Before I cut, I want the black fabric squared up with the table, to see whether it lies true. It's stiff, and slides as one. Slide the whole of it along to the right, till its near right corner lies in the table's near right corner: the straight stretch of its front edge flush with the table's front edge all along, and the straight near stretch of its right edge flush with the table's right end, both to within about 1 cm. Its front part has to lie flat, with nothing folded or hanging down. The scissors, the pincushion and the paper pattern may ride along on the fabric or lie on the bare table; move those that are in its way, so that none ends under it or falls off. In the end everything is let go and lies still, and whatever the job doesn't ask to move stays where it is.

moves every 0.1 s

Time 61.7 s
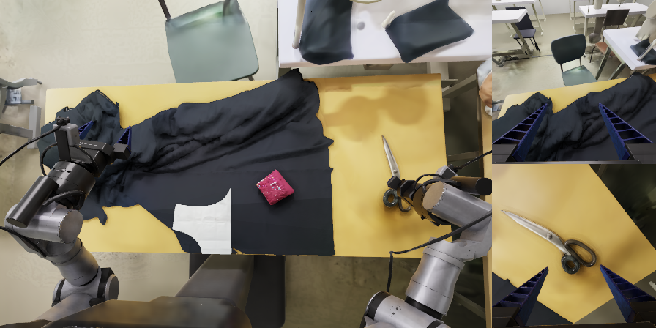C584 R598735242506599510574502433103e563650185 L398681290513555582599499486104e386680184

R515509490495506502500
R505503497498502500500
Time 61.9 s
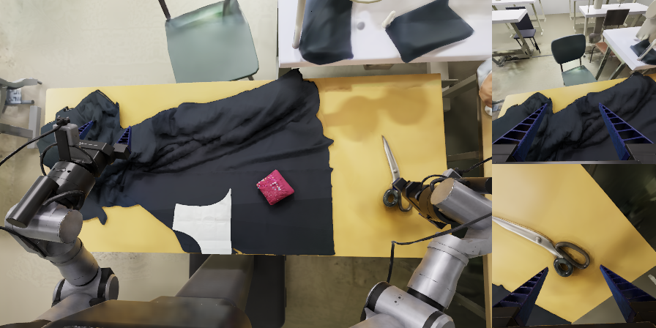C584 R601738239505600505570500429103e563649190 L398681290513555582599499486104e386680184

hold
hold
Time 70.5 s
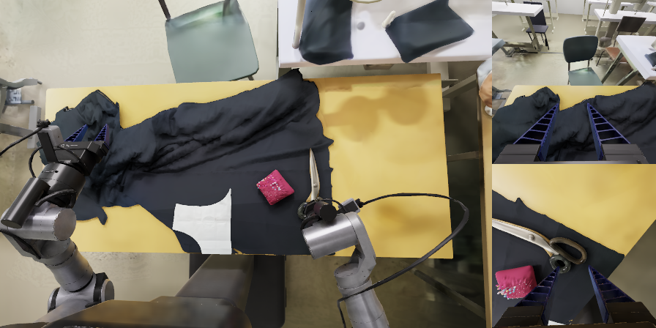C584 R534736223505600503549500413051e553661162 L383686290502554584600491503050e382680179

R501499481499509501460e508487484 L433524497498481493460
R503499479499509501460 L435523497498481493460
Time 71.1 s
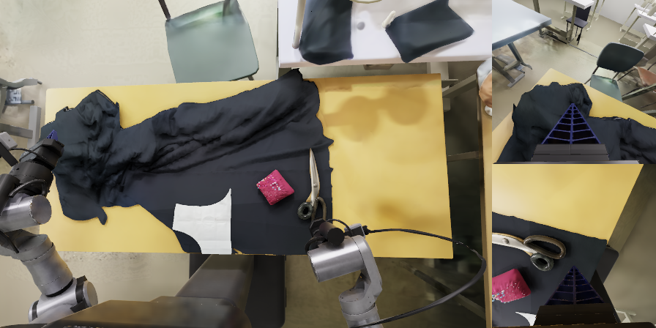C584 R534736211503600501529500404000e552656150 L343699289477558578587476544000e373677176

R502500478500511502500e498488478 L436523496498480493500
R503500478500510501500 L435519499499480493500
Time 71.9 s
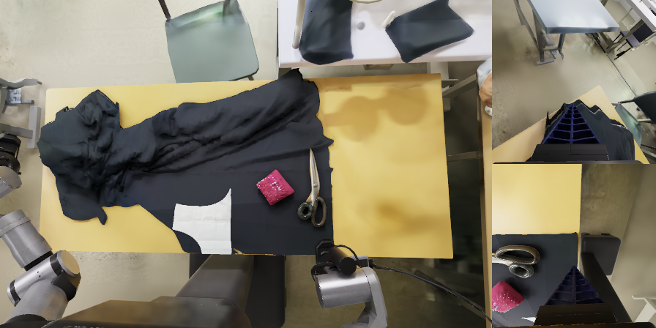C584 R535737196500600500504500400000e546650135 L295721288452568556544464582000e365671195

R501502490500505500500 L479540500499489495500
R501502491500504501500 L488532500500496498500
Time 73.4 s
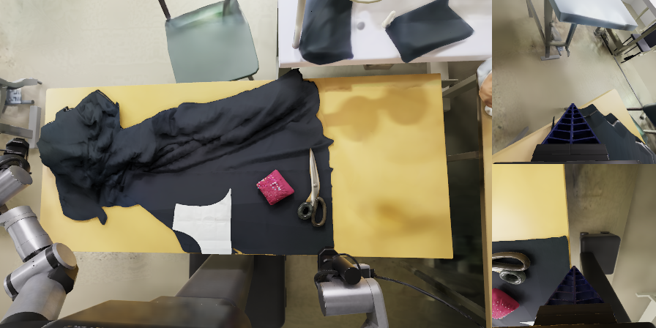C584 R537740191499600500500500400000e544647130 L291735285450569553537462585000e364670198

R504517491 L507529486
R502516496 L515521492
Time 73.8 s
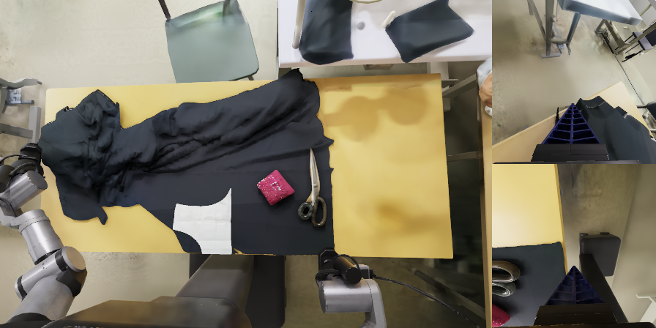C584 R538746189499600500500500400000e543648130 L296741283450568553538462585000e369673196

R512503501 L523505502
R522500501 L532507504
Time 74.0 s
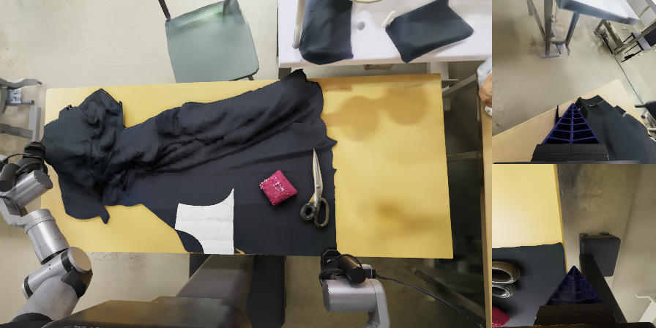C584 R539746189499600499500499400000e543648131 L299741284449568553538462585000e371674196

R528500501 L539508505
R532500500 L544508505
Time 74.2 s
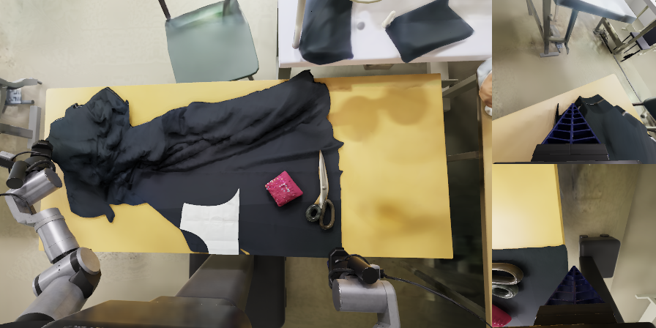C584 R546746189499600500500500400000e546647132 L306741285449567553538462585000e377676195

R531500500 L545508504
R529500501 L544508502e516507489
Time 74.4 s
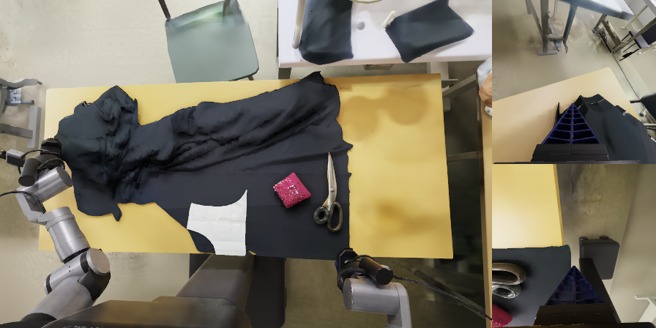C584 R552746189499600500500500400000e548645133 L314741287449568553537461584000e382678194

R528501501 L542508500e511506487
R523500501 L533508497497501499500
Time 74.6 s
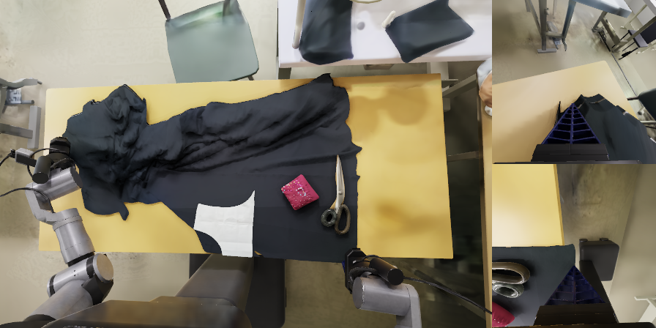C584 R557746189499600500500500400000e550644134 L321741287449568553537462584000e384679192

R518500501 L528508496
R509500501 L518508496
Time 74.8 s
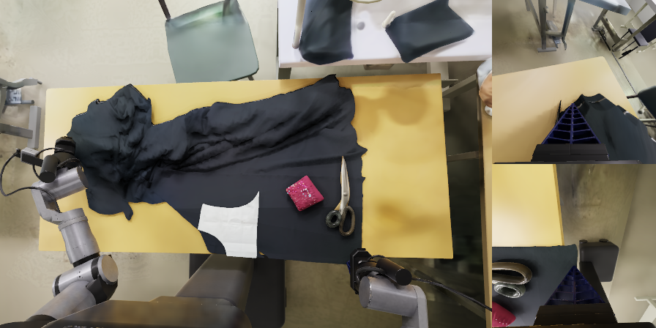C584 R560746189499600499500499400000e551644134 L325741287449568553538462585000e386679192

R504500501 L510508496e497501494
L505508495e494500494
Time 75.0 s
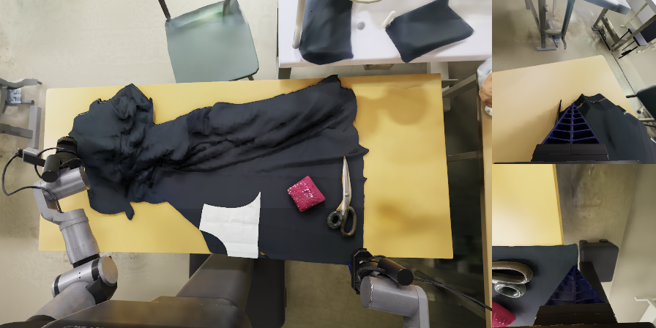C584 R561746189499600499500499400000e551644134 L326741288449568553537462585000e385679191

L505508495
L505508495
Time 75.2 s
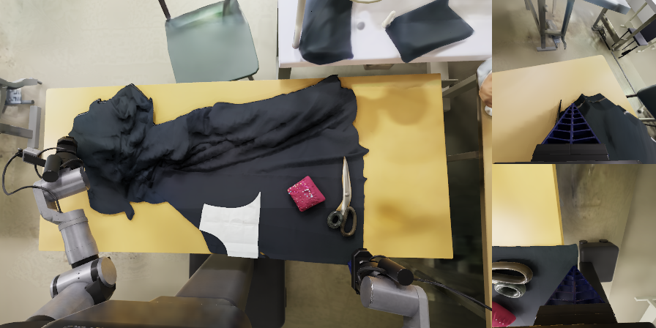C584 R561746189499600500500500400000e551644134 L326741288449568553537462585000e385679191

L504508495
L504508495
L505507495
L505507495
R499499489 L504509496
R498498478 L503510496
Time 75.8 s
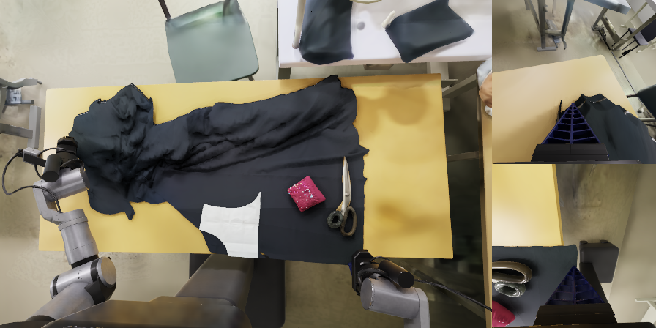C584 R561746189500600500500500400000e551643134 L326741288449568553537462585000e385679191

R495502478 L502511497e488498496
R494507488 L502511498e485497496
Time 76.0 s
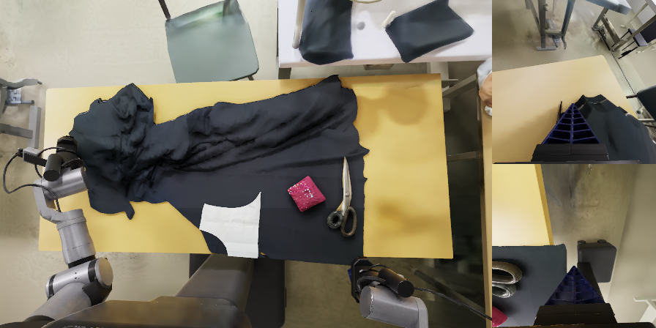C584 R560746184500600500500500400000e549642130 L325742288450568553537461585000e382678191

R495509499 L501512496
R497508505 L502512496
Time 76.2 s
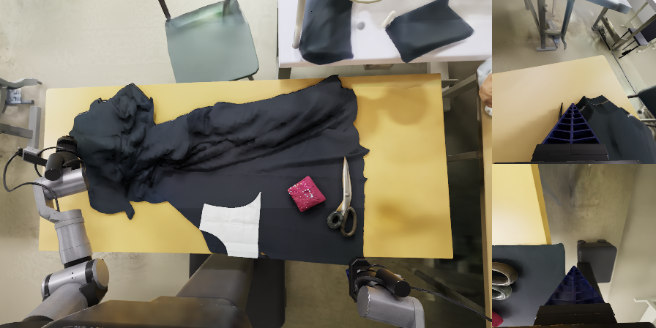C584 R559748184500600500500500400000e548643131 L324742288449568553537462585000e380678191

R499504506 L504510496
R499502501 L505508497e496499497
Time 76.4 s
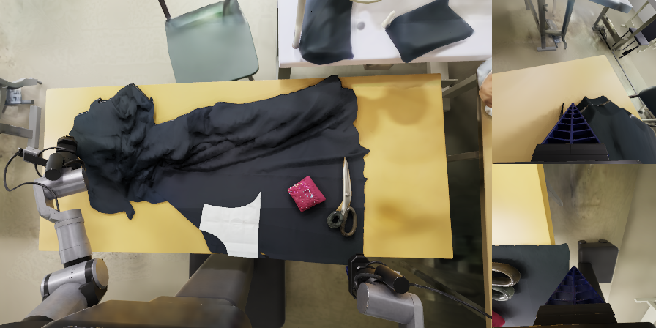C584 R559749185499600500500500400000e549644132 L324743288449568553537462585000e380678191

R499501498 L505507496e496500497
L504507495
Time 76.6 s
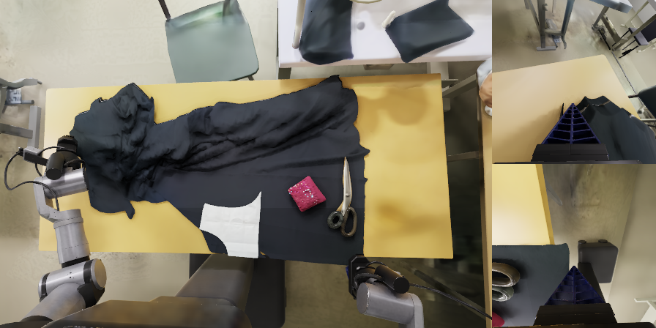C584 R559749185499600500500500400000e549644132 L324743289450568553537462585000e379678191

L504507495
L504507495
L504507495
L504507495
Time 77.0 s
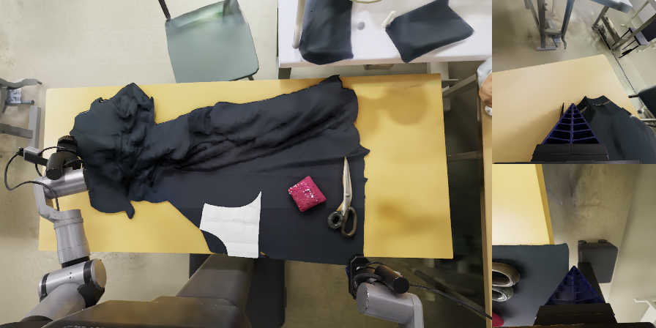C584 R559749185499600500500500400000e549644132 L324743289450568553537462585000e379678191

R507500501 L512507494
R514500502 L521507492
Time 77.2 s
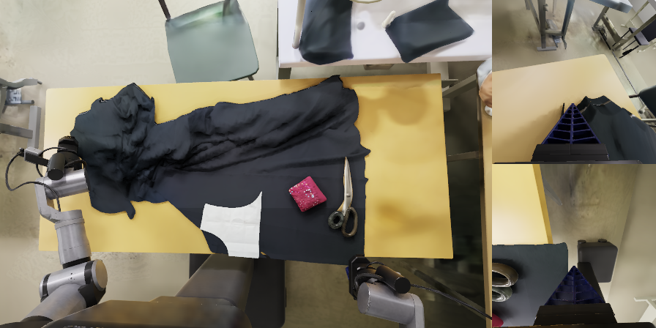C584 R560749184499600499500499400000e549643132 L326743288449568553537462585000e380678190

R524500504 L535507490
R529500505 L542507489e511505482
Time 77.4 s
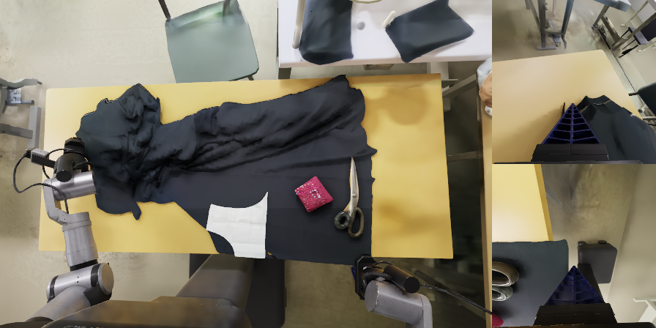C584 R565749185499600499500499400000e551643134 L332743287449568553537462585000e383679188

R532499506 L545507489e508504482
R532499506 L543506488
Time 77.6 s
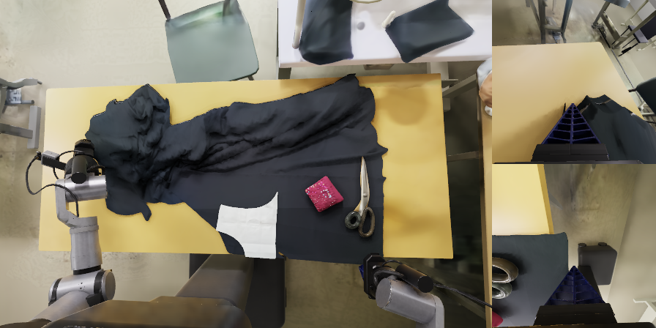C584 R570749185499600499500499400000e553643136 L338743285449568553537462585000e384680185

R532500506 L544506488
R532500505 L545506489
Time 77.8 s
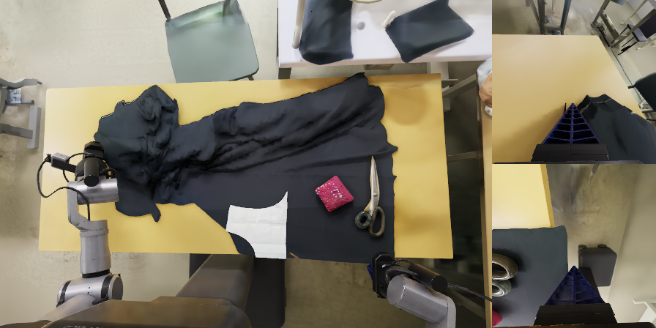C584 R577749187499600499500499400000e555643139 L348743283449568553538462585000e389681182

R532499505 L544506489e508502488
R532499504 L544506488e503501488
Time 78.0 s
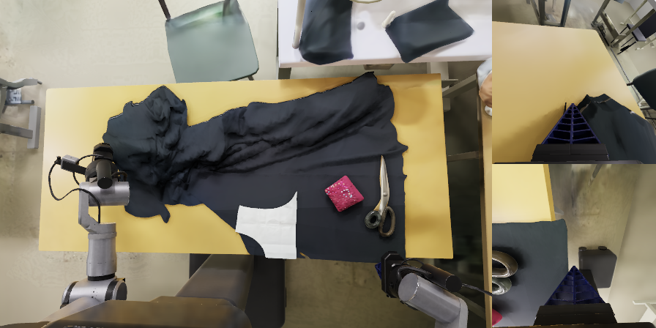C584 R584749187499600500500500400000e558643142 L356743282449568553537462585000e391681180

R531499505 L544506488
R531500504 L544507488
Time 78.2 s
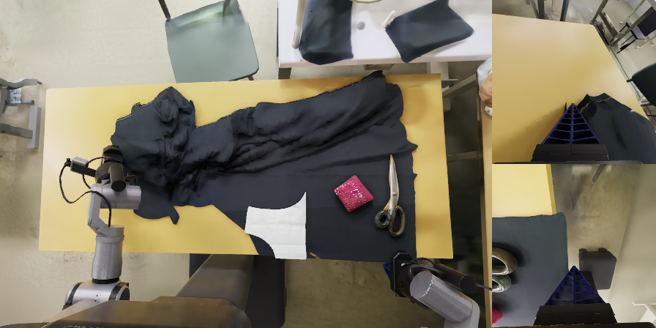C584 R590749188499600500500500400000e559644146 L363743280449568553537462585000e393681179

R529499504 L543507489e508500493
R527499504 L540507488e502500495
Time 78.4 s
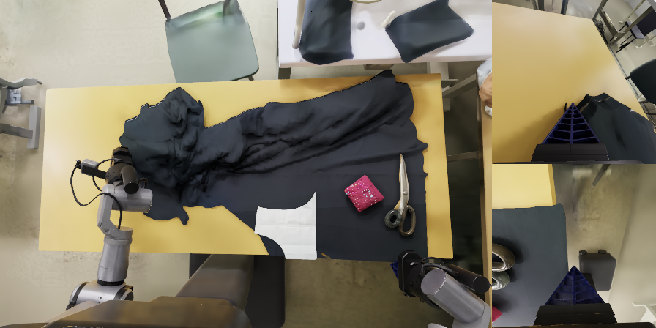C584 R595749188499600500500500400000e561644149 L371743279449568553537462585000e395681178

R521499503 L531506490
R516499503 L525507491
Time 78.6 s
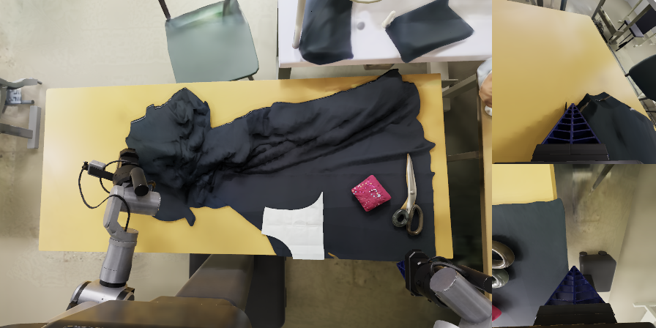C584 R598749189499600500500500400000e562645152 L375743278449568553538462585000e396681178

R508500502 L515507493
R503499502 L509507494e494500499
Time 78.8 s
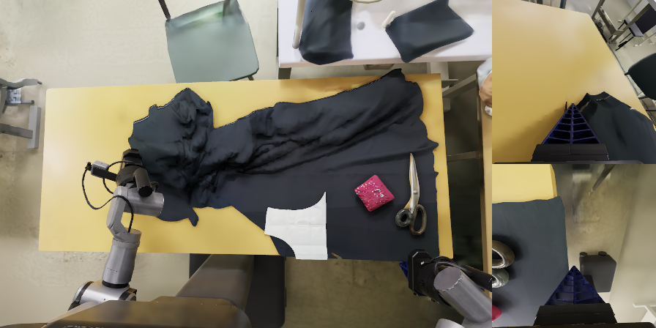C584 R600749189499600500500500400000e563645153 L378743278449568553537462585000e396681178

R500500501 L505507494e492500499
L505506495
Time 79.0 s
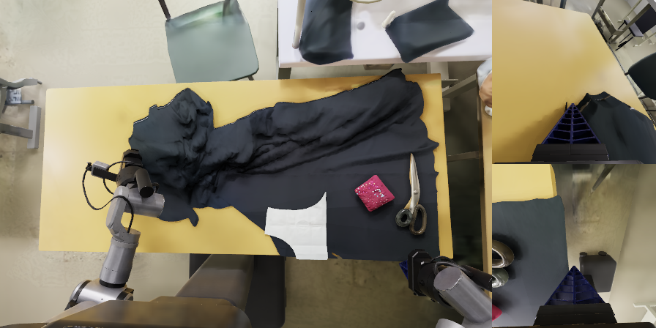C584 R600749189499600500500500400000e563645153 L378743277449568553538462584000e395681178

L505506495
L504506495
L504506495
L504506495
R506499502 L509506494
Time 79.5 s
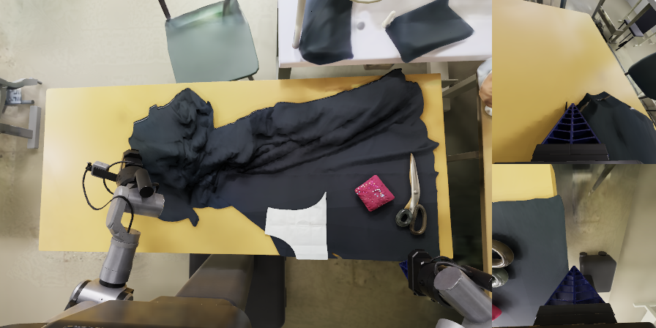C584 R600749189499600500500500400000e563645153 L378743277449568553538462585000e395681178

R511499503 L514506494
R515500503 L518507494e494500503
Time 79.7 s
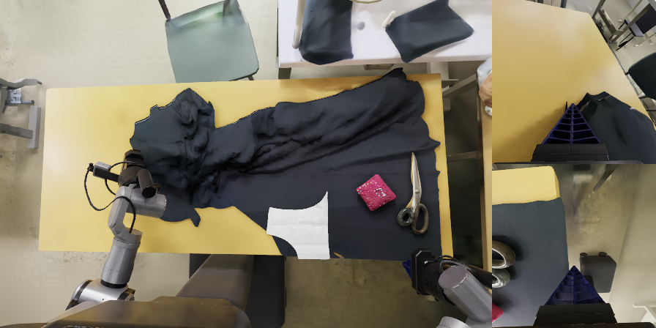C584 R603749190499600500500500400000e563645156 L380743277449568553537462585000e395681178

R514500502 L519507494e489500505
R514500502 L518506495
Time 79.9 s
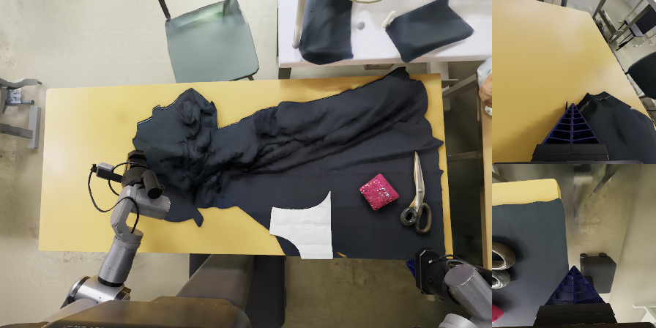C584 R606749190499600500500500400000e564646159 L382743276449568553537462585000e393681179

R514500502 L519506495
R511500502 L516506495
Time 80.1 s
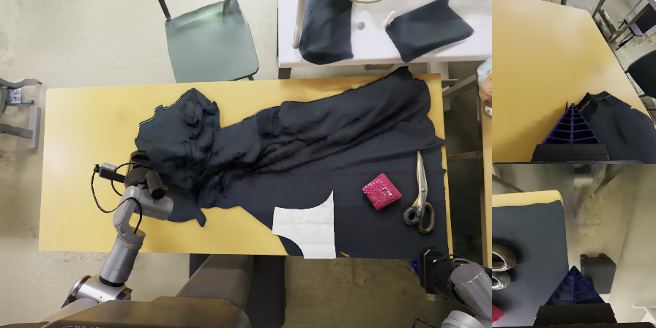C584 R609749191499600500500500400000e565646162 L384743276449568553537462585000e393681180

R508500501 L515506495e488499507
R504500500 L511506495e486499507
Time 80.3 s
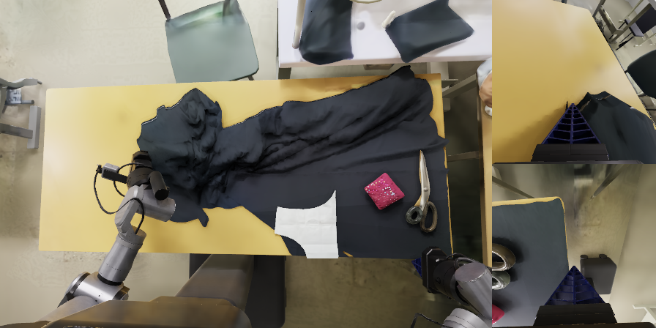C584 R610749191499600500500500400000e565646164 L386743276449568553536462585000e392681181

L507506496
L506506496
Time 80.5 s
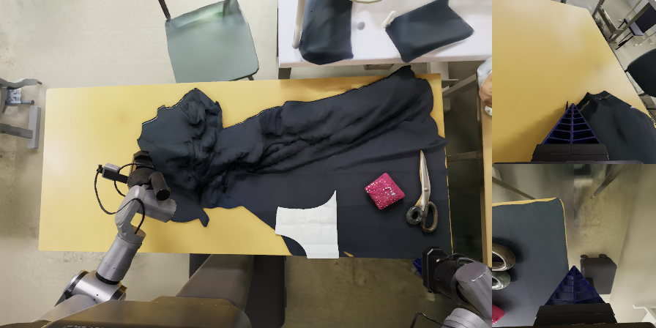C584 R610749191499600500500500400000e565646164 L386743276449568553537462585000e390681182

L506506496
L506506496
L505506496
L505506496
L505506496
R500492487 L497495498
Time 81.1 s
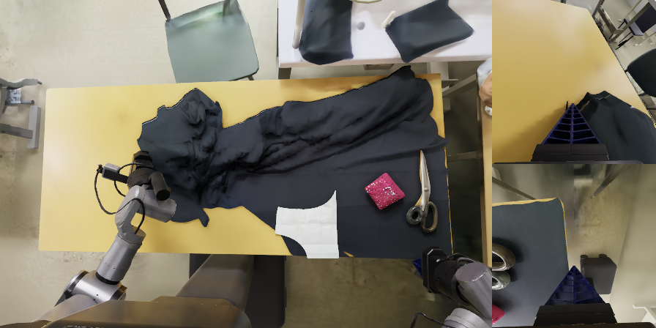C584 R610749190499600500500500400000e565645163 L386743276450569552537463585000e390681182

R500483474 L489484500
R501477474 L478475505
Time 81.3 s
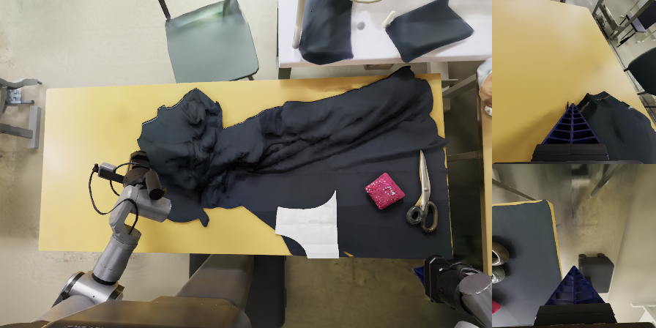C584 R610745185499600500500500400000e565643157 L384740276451570552537463585000e387681182

R501474485 L470470510e466493509
R501484495 L481481507e473494509
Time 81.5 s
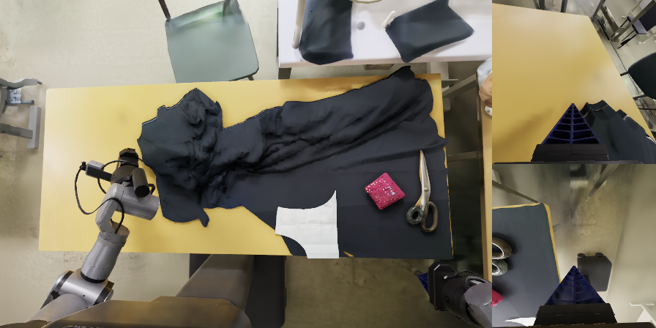C584 R610740182499600500500500400000e565640153 L378735277450570551536464586000e382680183

R501495498 L494490506
L503499501
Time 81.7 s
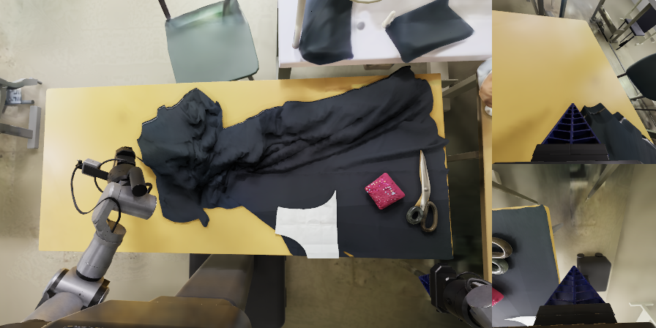C584 R610740182499600500500500400000e565639153 L377734277450570552537463585000e380679184

hold
R496486500500500500540 L495486496501500500540
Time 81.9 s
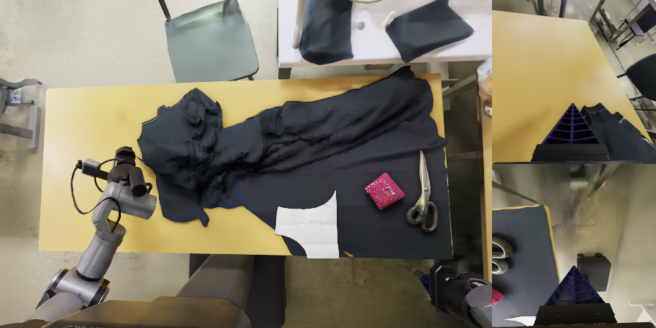C584 R610739182499600500500500400005e565638152 L377733277451570552537463585005e380679183

R492472500500500500540 L490473490501500500540
R492463500500500499540 L484465486500500500540
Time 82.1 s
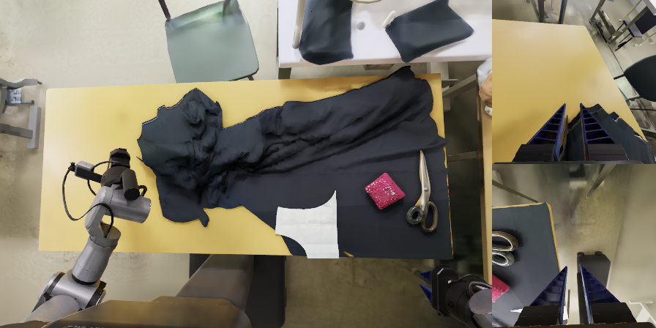C584 R608732182499600500499499400036e565635148 L375727275451570552537463585037e377679181

R491460501500500499540 L484463485500500500540
R493466500500499500540 L486468488501500500540
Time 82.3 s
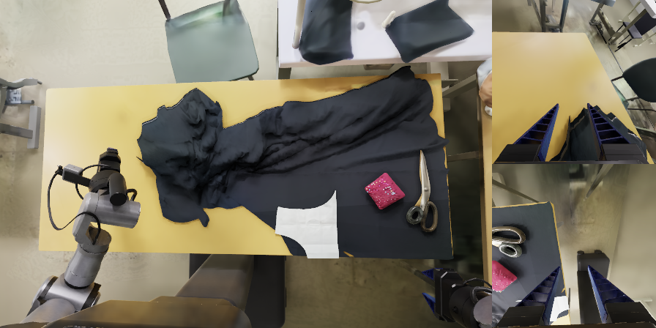C584 R606725182499600499499499400064e565630144 L372720272451570552537463585067e374678180

R495473500501499500540 L489475490501500500540
R497486500500500500530 L493487494500500500529
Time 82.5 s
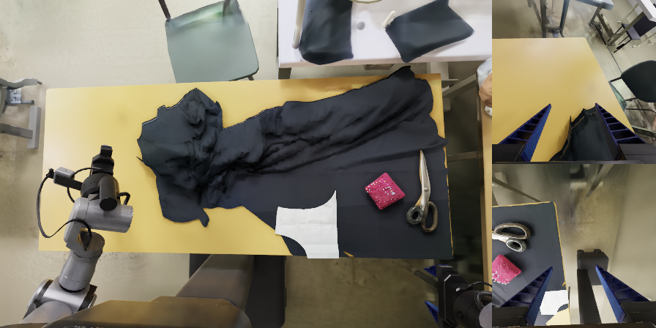C584 R605720182499600500499500400092e565628142 L371715271451570552537462585095e373677178

R499495500500500499516 L497496498500500500514
R500500500500500499505
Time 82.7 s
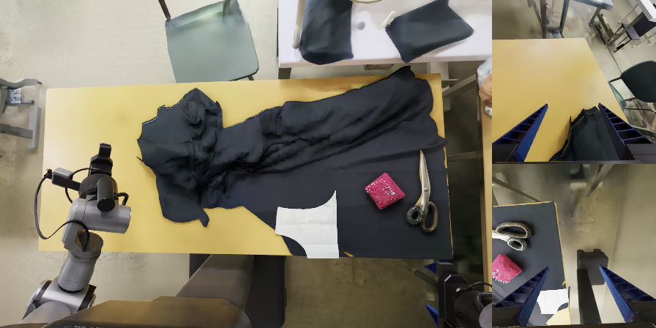C584 R605719182500600500500500400102e565627142 L371715270451570552537462585103e372677178

hold
hold
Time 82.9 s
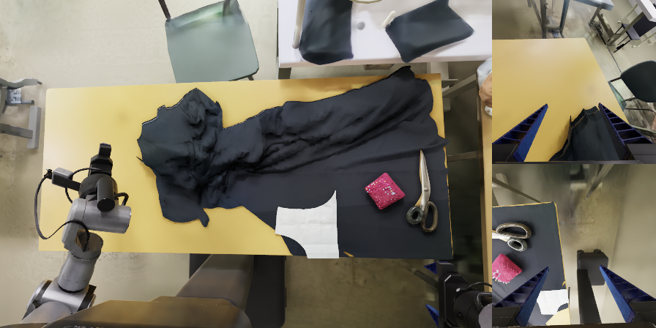C584 R605719182500600500500500400102e564627142 L370715270451570552537462585103e372677178

hold
hold
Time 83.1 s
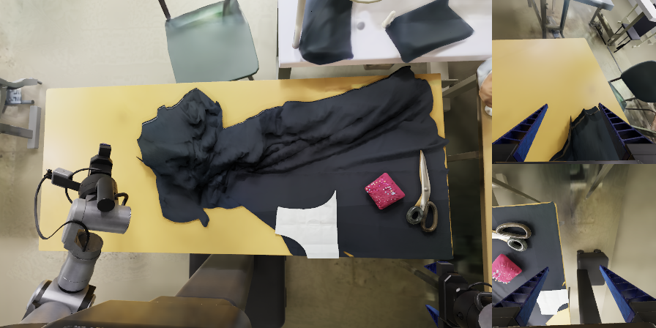C584 R605720182500600500499500400102e564627142 L370715270451570552537462585103e372677178

hold
hold
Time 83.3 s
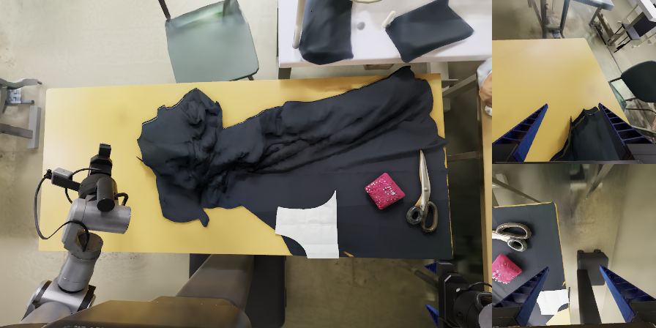C584 R605720182500600500499500400102e564627142 L370715270451570552537463585103e372677178

hold
hold
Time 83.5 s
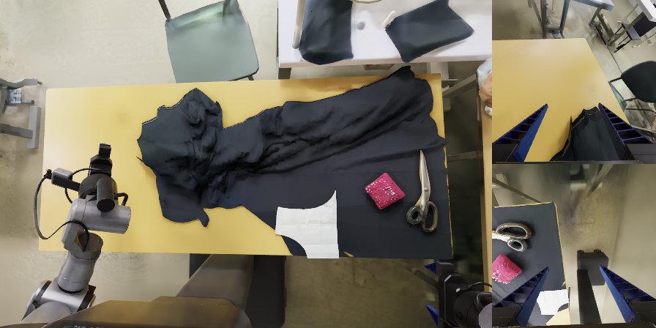C584 R605720182500600500499500400102e564627142 L370715270451570552537463585103e372677178

hold
hold
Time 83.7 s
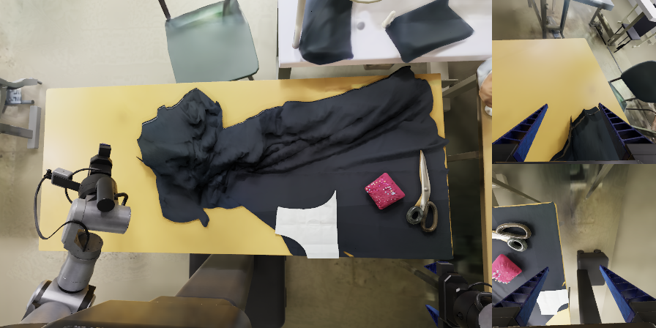C584 R605720182500600500499500400102e564627142 L370715270451570552537463585103e372677178

hold
hold
